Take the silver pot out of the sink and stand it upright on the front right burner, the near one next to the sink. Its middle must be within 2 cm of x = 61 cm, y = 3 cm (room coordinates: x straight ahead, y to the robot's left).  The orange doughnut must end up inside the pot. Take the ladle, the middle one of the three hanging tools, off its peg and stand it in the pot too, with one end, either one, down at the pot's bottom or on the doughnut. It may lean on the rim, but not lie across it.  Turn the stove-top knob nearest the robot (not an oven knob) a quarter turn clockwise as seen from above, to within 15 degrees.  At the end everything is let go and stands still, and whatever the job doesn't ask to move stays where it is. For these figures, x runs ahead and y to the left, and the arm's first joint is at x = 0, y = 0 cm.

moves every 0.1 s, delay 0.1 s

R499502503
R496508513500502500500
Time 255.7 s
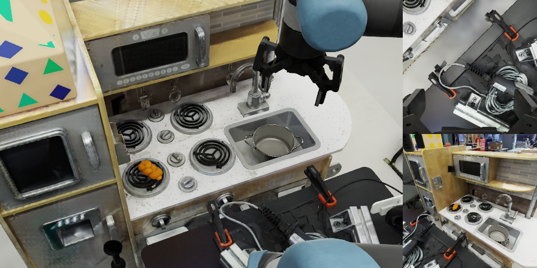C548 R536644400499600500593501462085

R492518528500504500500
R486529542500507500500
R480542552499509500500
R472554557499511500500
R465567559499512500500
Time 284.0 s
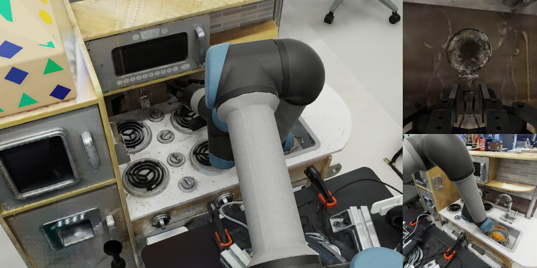C548 R474735509448534578417500444016

R500498501500500500488
R500499500500500500488
R500493500500500500488
R500488499
R499485499
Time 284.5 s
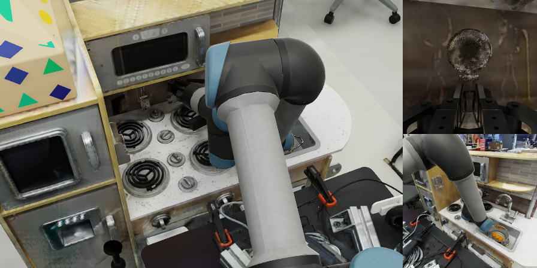C548 R474733510448534578417500444012

R498485499
R498490500
R499495500
hold
hold
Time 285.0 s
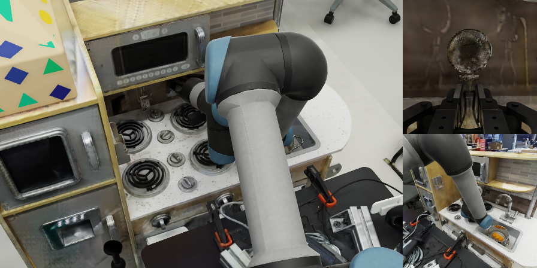C548 R473729509448534578417500444012

R501499499
R501499498
R502499498
R502499499
R502499499
R502499498
R503498498
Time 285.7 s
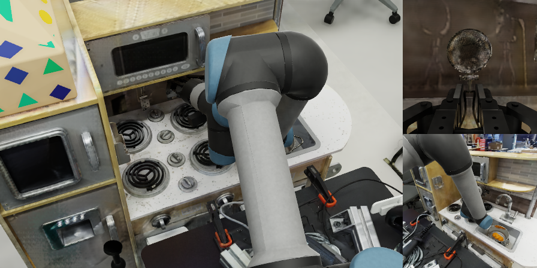C548 R473729508448534578417500444012

R503498499
R503498499
R503499499
R503499498
R503498499
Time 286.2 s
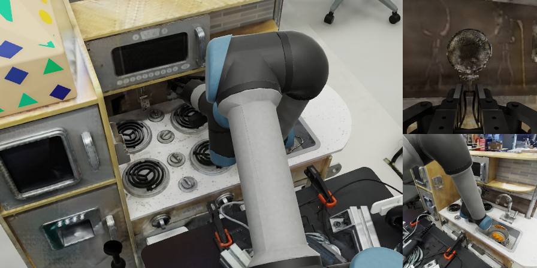C548 R474729507448534578417500444012

R503498499
R503498499
R503499498
R503499499
R503498499
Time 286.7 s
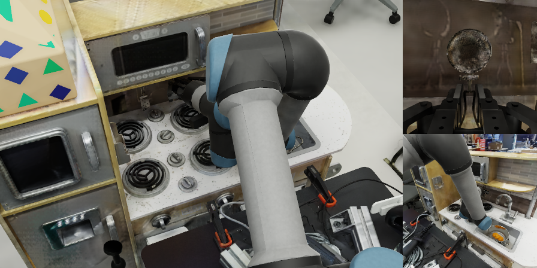C548 R474729506448534578417500444012

R503498499
R504498498
R504499499
R503498499
R503498499
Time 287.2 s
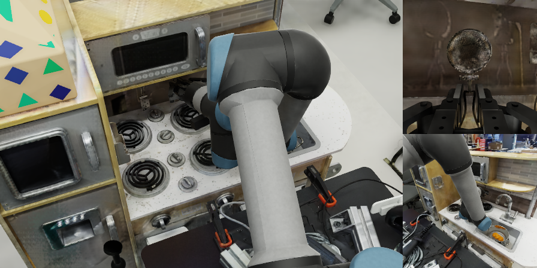C548 R475729505448534578417500444012

R503498498
R503499499
R502499500
R502499501
R502499500
R502499500
hold
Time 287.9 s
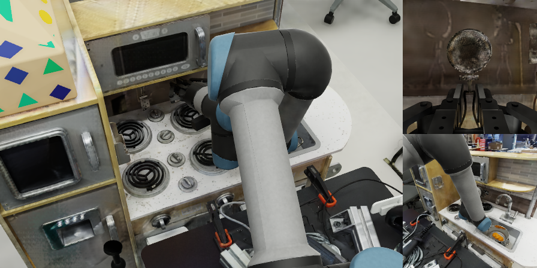C548 R476729505448534578417500444012

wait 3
R503500500499500499490
R512503498494501495490
R524506492487502491490
R535510482481503486490
R543513469477503484490
R547515456475501482490
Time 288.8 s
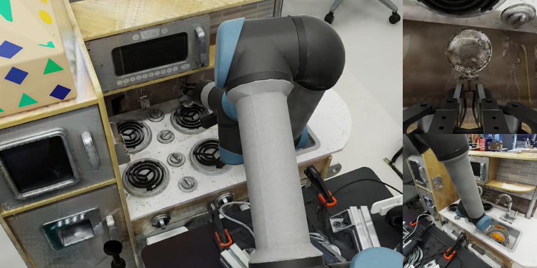C548 R485732501455552572416501446012

R547515445474499484490
R541514440476498486490
R533511445480498489490
R521507461487499493490
R510503481494499496490
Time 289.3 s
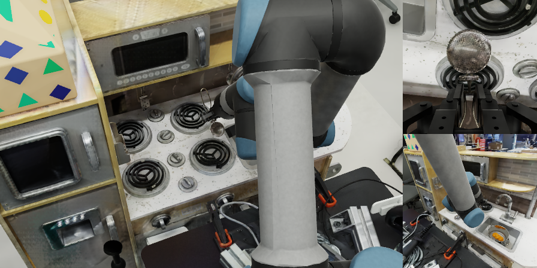C548 R503737478469583547417500445012

R502502494
hold
hold
hold
R509505503498500499490
R534515511494501495490
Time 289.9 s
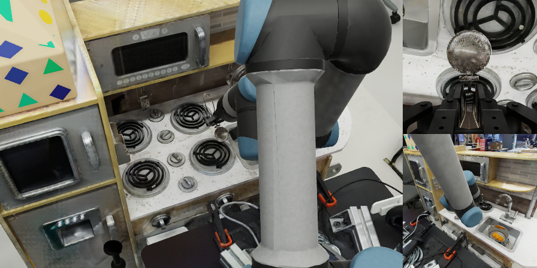C548 R505738475471585544417501444012

R567528520490501491490
R593537522486501489490
R602539517484500490490
R591533509484500492490
R563523502489500495490
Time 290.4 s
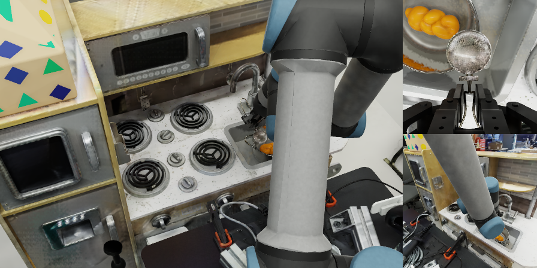C548 R537750482483594528417502445012

R530512500495500498490
R509505499
R501502500
R501502500
R501502500
hold
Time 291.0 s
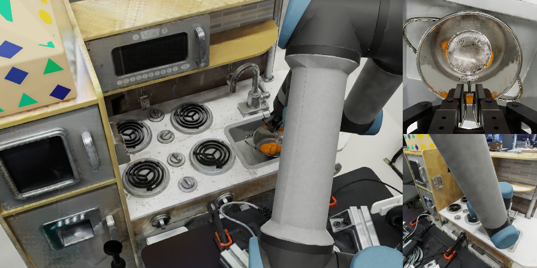C548 R549754483486596522417500445012

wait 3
R500506500
R499512500
R499516501
R499516501
R499515501
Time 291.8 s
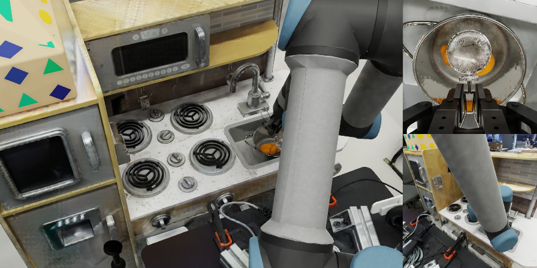C548 R549758483486597522417500445012

R499515501
R499515502
R498516502
R498510501
R498509501
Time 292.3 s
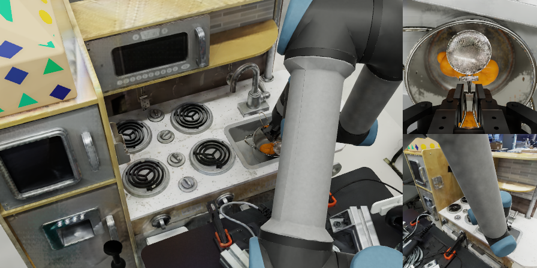C548 R549765483486597522417500445012

R498509501
R498510501
R498507500
R498505501
R498505501
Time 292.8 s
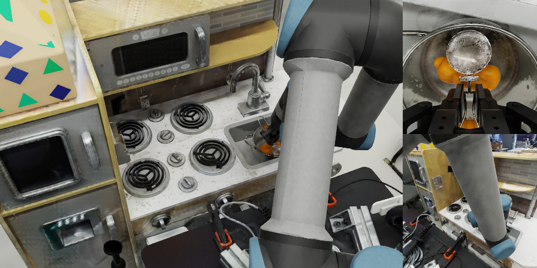C548 R549769483486597522417500445012

R498503501
R499501500500500500520
R499500500500500500520
R499500500500500500520
R499499501500500500511
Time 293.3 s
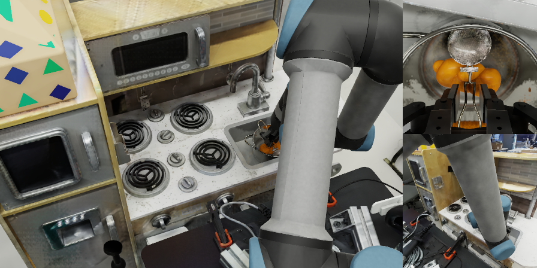C548 R549770483486597522417500445027

R499492500
R500484499
R501478498
R501477498
R501484498
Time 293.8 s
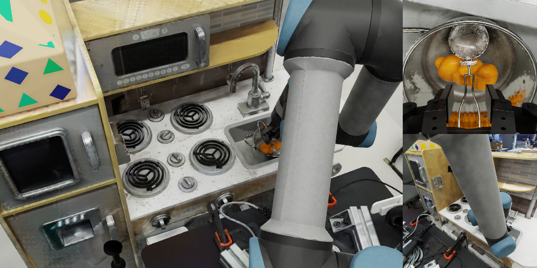C548 R549765483486597521417500445032

R501491499
R501497500
R501498500
R500498500
hold
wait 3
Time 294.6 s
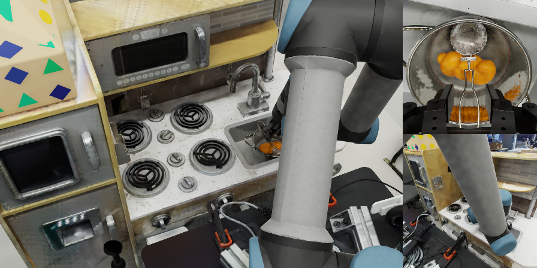C548 R549762482486597521417500445032

hold
R509492508497494500500
R519485515493488500500
R526479522491483500500
R527479521490483501500
R526479522491483502494
R527478522491483503494
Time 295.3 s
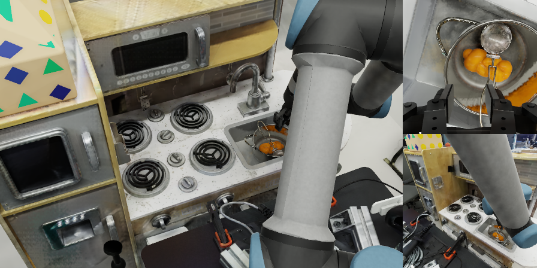C548 R557756489482598507429492430032

R517486515495489502494
R508495507498495501500
R500502500
R500502500
R500503499
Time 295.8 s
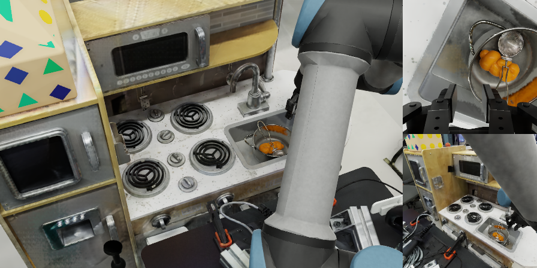C548 R563751494480598499439486422026

R500502499
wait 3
R499506499
R498511499
R498515499
R497515500
R496515500
R496515501
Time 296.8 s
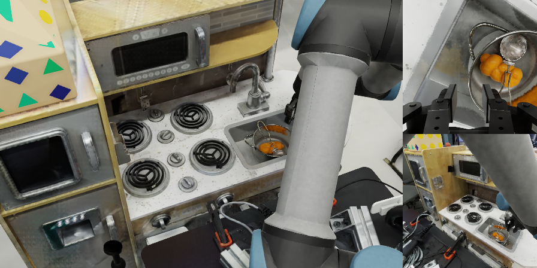C548 R562756493480598499438486422026

R496515500
R496515501
R495514501
R495514501
R495514500
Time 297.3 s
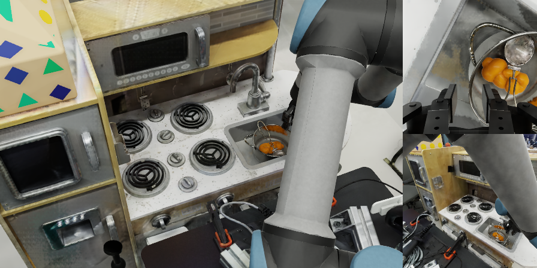C548 R561762493480598499438486422026

R496515501
R496515501
R496514501
R496511501
R496508501
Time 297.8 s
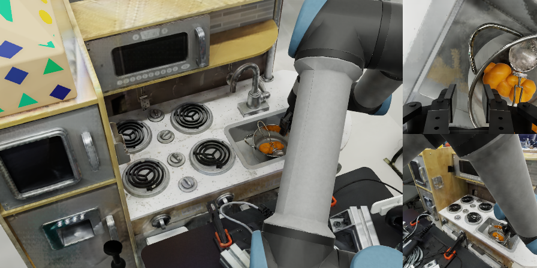C548 R560769493480598499438486422026

R497505502
R497503501
R498501501500500500474
R498500501500500500474
R498500501500500500475
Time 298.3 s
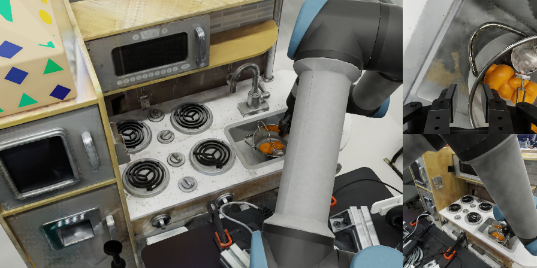C548 R560770493480598499438486423017

R498499501500500500491
R499499500500500500494
R499499500500500500494
R500492501500500500494
R500485501
R500471501
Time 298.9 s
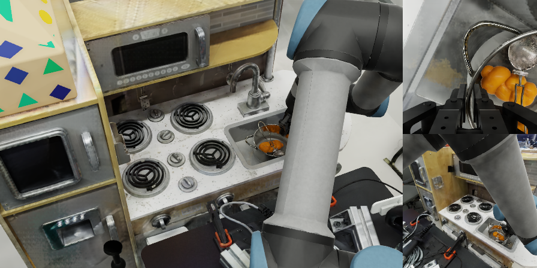C548 R559770493480598498438486423007

R500462500
R500453500
R500450500
R500448500
R500448500
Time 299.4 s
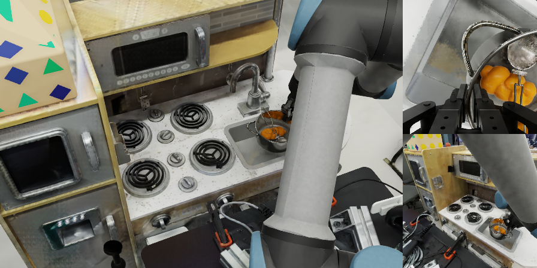C548 R559752493480598498438486423006

R500466500
R500484500
R500498500
hold
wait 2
R469500492
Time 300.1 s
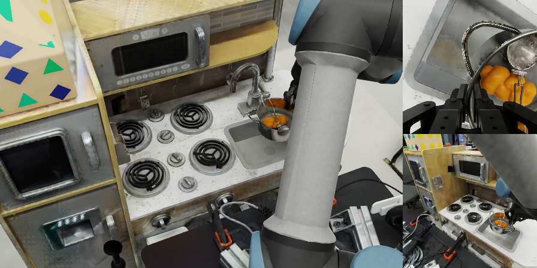C548 R559742493480598498438486423006

R401503470
R344505443
R383503454
R424501463
R474499487
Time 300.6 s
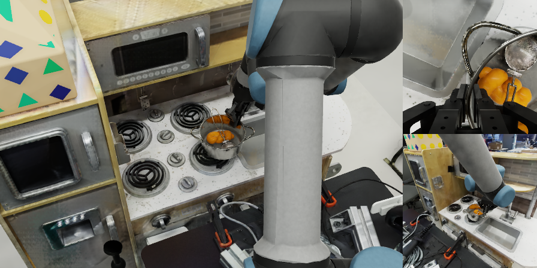C548 R518744477480598498438486423006

R479500489
R500499502
hold
hold
R500505501
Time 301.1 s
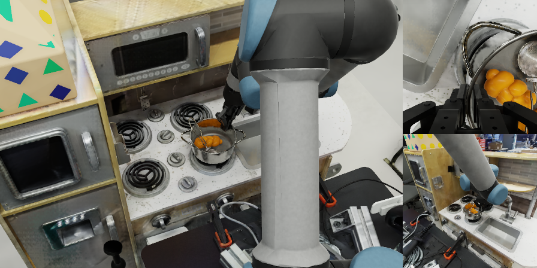C548 R512744474480598498438486423006

R500510501
R500512501
R501510500
R501506500
R500505500
R500504500500500500522
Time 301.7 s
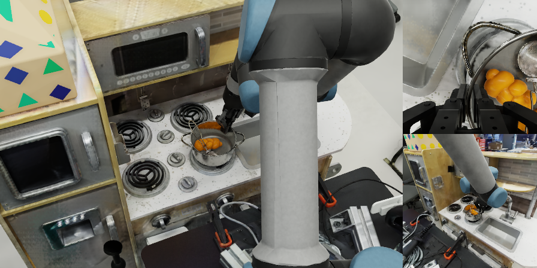C548 R512747474480598499438486422006

R501503500500500500522
R501502500500500500522
R501502499499500500510
R503491499
R505480500
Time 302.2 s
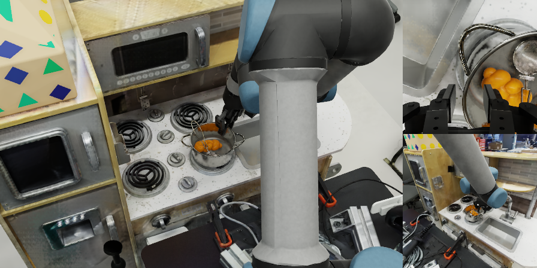C548 R512747474480598499438486422028

R507468500500500499500
R509465499500500498500
R514456491501500493528
R519450485501500489528
R522445479502500485540
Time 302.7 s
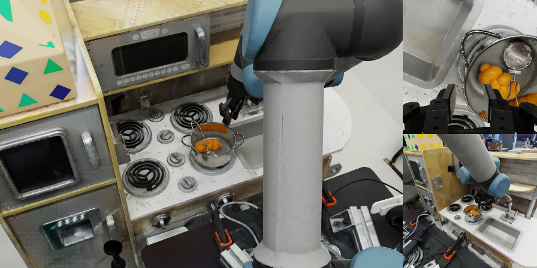C548 R516733473484599498438489422035

R522444477501500484540
R514463484501500490531
R506482493500500496519
R500499499500500500507
hold
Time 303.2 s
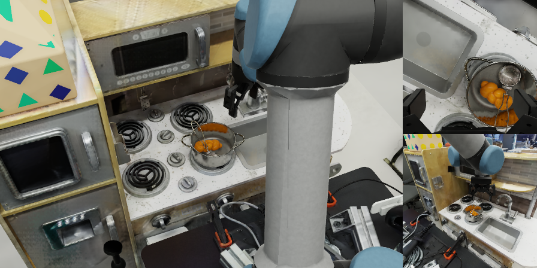C548 R523716466500600500437500422084

hold
hold
hold
hold
hold
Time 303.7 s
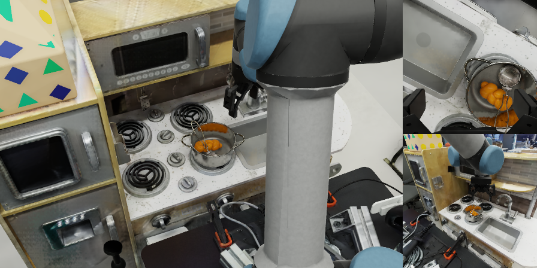C548 R523717466500600500437500422085

hold
hold
hold
hold
hold
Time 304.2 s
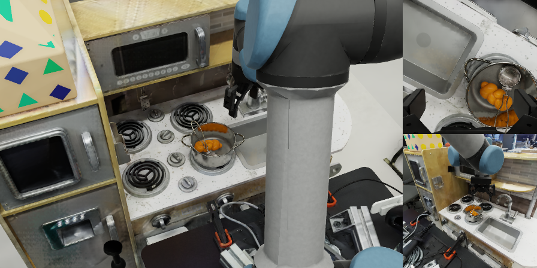C548 R523716466500600500437500422085

hold
hold
hold
hold
hold
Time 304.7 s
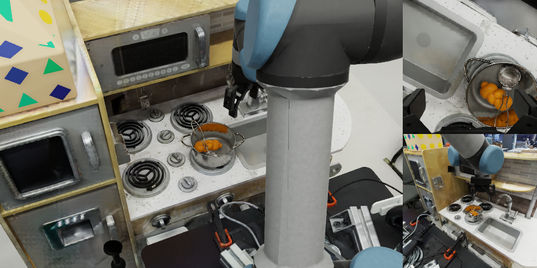C548 R523716466500600500437500422085

done
